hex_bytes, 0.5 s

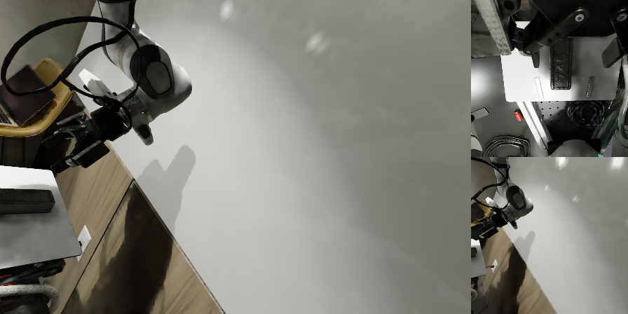R -256 325 456, -40 79 -47, 75 -1 -66, 88. Camera 511, 15 24 96, 85 -53 0

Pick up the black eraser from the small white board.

done
